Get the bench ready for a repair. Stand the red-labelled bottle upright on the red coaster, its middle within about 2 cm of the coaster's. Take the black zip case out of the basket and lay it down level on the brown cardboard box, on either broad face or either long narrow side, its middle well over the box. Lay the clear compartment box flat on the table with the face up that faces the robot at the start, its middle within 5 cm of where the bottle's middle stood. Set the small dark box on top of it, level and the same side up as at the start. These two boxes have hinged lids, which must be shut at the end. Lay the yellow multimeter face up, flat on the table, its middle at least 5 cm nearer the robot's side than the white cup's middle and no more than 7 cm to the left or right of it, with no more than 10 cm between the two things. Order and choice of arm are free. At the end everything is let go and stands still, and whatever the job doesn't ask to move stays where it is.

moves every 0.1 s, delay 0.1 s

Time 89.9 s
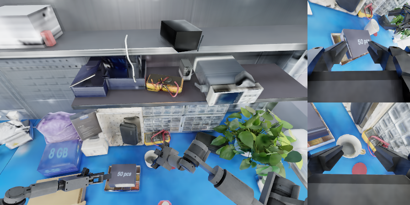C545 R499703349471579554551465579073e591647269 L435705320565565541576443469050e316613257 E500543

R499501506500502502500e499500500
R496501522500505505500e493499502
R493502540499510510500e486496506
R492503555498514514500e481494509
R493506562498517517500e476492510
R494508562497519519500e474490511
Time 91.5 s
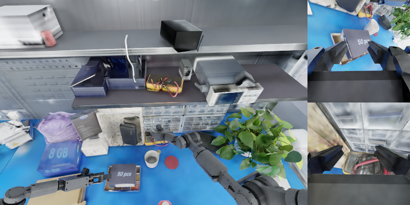C545 R492713396462564566592520534073e569638278 L435705320565565541576443469050e316613257 E500543

hold
R497505501500502500460
R495510502500504500460
R496510503500502500460
R498509506500500500460
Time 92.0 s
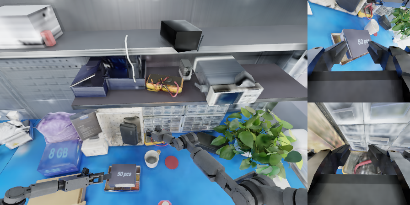C545 R491716396463564567593520531034e567636280 L435705320565565541576443469050e316613257 E500543

R498508507500500500476e506498516
R499507507501500500492e506498516
R501506506
R500506505
R499505505
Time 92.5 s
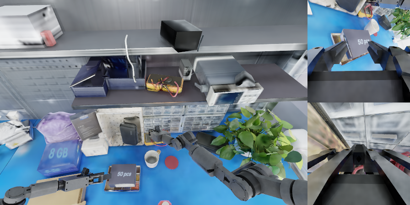C545 R490720399463564567593521531000e567634286 L435705320565565541576443469050e316613257 E500543

R500505505
R500505504
R500505504
R500500500
R500500500500500500500
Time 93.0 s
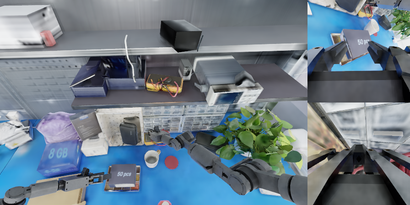C545 R489721400463564568593520531000e567633289 L435705320565565541576443469050e316613257 E500543

R501496500
R500495498
Re500501499
hold
hold
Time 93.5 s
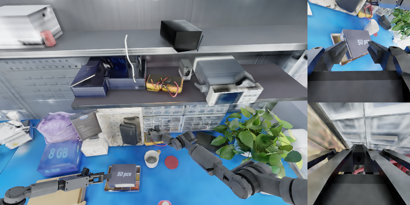C545 R489719400463563568593521531000e567634287 L435705320565565541576443469050e316613257 E500543

hold
R499502501
R500504501
R500505500
R499503501
R500503499
R501504496
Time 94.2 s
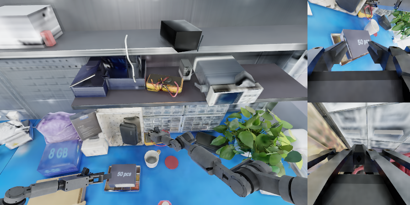C545 R489722399463563568593520532000e567633287 L435705320565565541576443469050e316613257 E500543

R501505495
R501506494
R501505491e507507494
R502505487e509509490
R504504486
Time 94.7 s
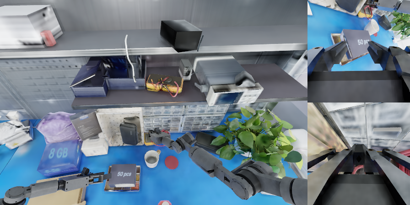C545 R490722398462562569593521532000e568635286 L435705320565565541576443469050e316613257 E500543

R503503485
R503503484
R503504484
R502504490
R501498496
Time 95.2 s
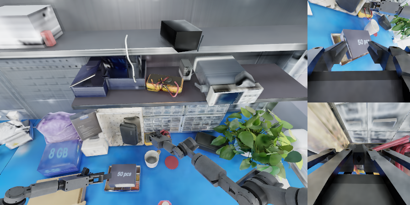C545 R491722392463562569593520532000e571639278 L435705320565565541576443469050e316613257 E500543

R500491500e509504502
R500489500e511504503
R499486502
R500488502
R500488502
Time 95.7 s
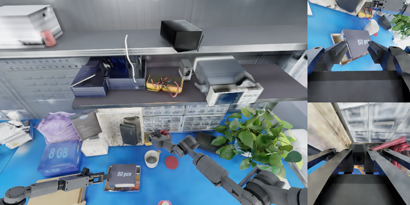C545 R491718390463563568593521531000e574640278 L435705320565565541576443469050e316613257 E500543

R500487502
R500487502e509502505
R500490501e510502507
R501495502
hold
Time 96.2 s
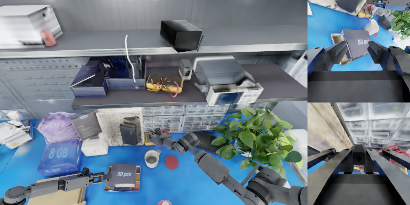C545 R491713390463564568593521531000e576641279 L435705320565565541576443469050e316613257 E500543

hold
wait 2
R496502503500499501500
R492503505501498502500
R492503506
R493504506501498501500
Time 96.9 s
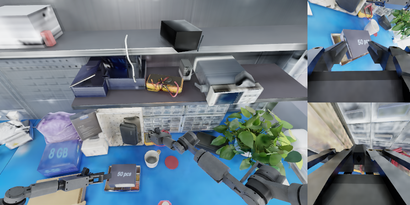C545 R489713392461562568592522533000e577640281 L435705320565565541576443469050e316613257 E500543

R494502505e504498512
R496503504501499501500
R497503505
R497504505
R497503505500499501500
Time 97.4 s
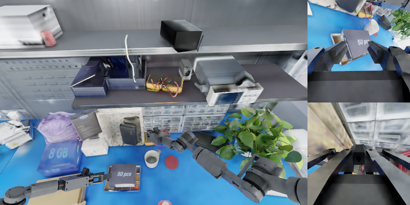C545 R487715395459561568591523535000e577639286 L435705320565565541576443469050e316613257 E500543

R497503504e502498509
R496502502
R498502503
R498503503501499501500
R499501502
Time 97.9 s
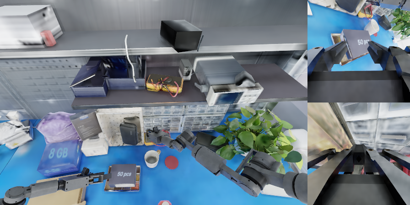C545 R485717396457560567590524536000e576637289 L435705320565565541576443469050e316613257 E500543

R500501501
R500503502
R499503502
R499502503
R500502503
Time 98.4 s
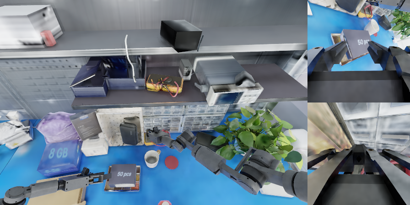C545 R485718397457560568590524537000e576637291 L435705320565565541576443469050e316613257 E500543

R500502502
R500503502
R499503502e501497508
R499502502e501497508
R501501503
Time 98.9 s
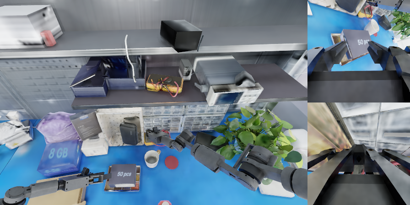C545 R484719398456560567590525537000e575635293 L435705320565565541576443469050e316613257 E500543

hold
hold
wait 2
R499501502
R499502504
R499503505
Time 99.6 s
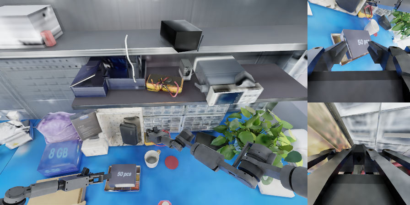C545 R485720399457560567590524537000e575635294 L435705320565565541576443469050e316613257 E500543

R500504504
R499503502
R500504502
R500504499
R500504497
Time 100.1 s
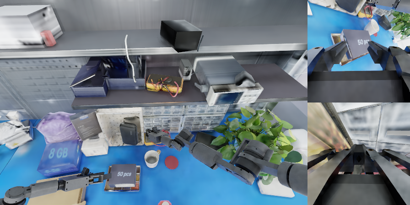C545 R484722400456560567590524537000e573633296 L435705320565565541576443469050e316613257 E500543

R500505496
R500505496
R501503493
R501501490
R502502487
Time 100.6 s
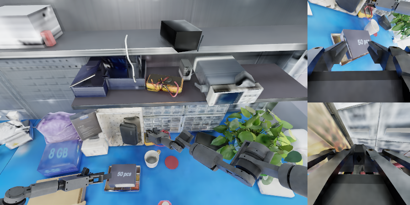C545 R485722399456559568590524537000e573634294 L435705320565565541576443469050e316613257 E500543

R503502485
R503502488
R503503488
R503503486
R503503486
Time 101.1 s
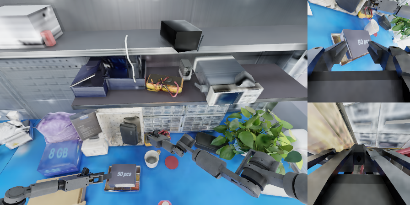C545 R486722393456558568590524537000e577638288 L435705320565565541576443469050e316613257 E500543

R502497493e510504499
R501490500e511502505
R501488502
R501487502
R500488502
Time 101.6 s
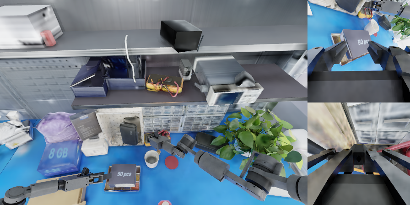C545 R486719390456560567590524537000e581640287 L435705320565565541576443469050e316613257 E500543

R501489502
R500487502
R500488501
R500489501
R501495500
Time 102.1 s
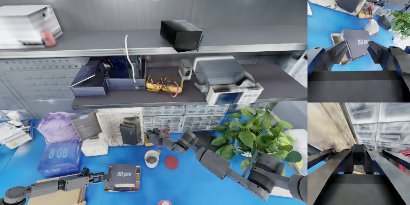C545 R486712391456560567590524537000e583641287 L435705320565565541576443469050e316613257 E500543

hold
hold
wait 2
R499504505
R498508509
R497508510
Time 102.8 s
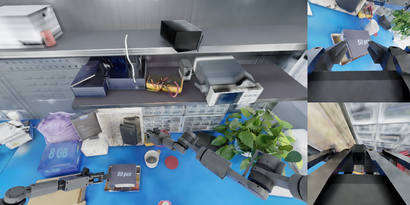C545 R486713392457560567590524537000e583640288 L435705320565565541576443469050e316613257 E500543

R497509510
R497505507
R498505506
R498509508
R498510509
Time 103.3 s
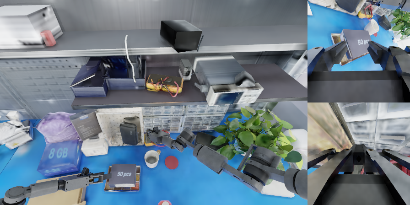C545 R486717397457560567590524537000e579637292 L435705320565565541576443469050e316613257 E500543

R498506507
R499505505
R498505506
R498504505
R499504504
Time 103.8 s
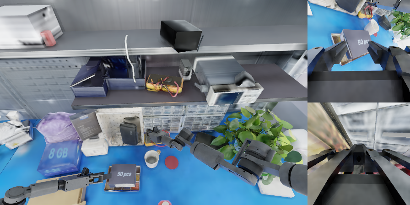C545 R485721400457560567590524537000e575634296 L435705320565565541576443469050e316613257 E500543

R499504502
R499503501
R499503500
R500504498
R501503495
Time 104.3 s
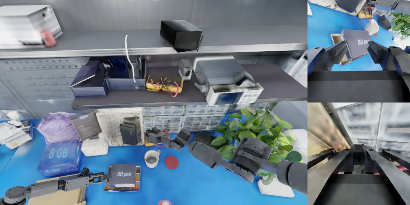C545 R484723400456560567590524537000e573633297 L435705320565565541576443469050e316613257 E500543

R501502492
R502501489
R502501487
R503503488e509507494
R503503488e510507494
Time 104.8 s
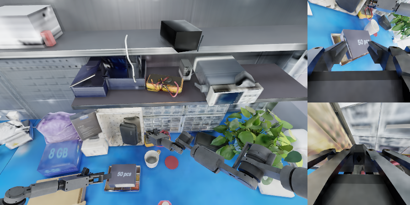C545 R485722397456559568590524537000e576636293 L435705320565565541576443469050e316613257 E500543

R503502487
R503502486
R502496494
R501490501
R500488503
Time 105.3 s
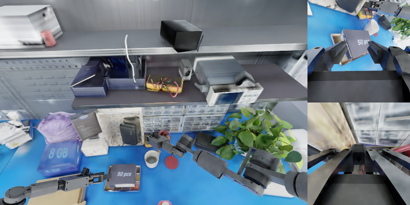C545 R486721391456559568590524537000e580639289 L435705320565565541576443469050e316613257 E500543

R500487503
R500489502
R501489502
R500487501
R500486501
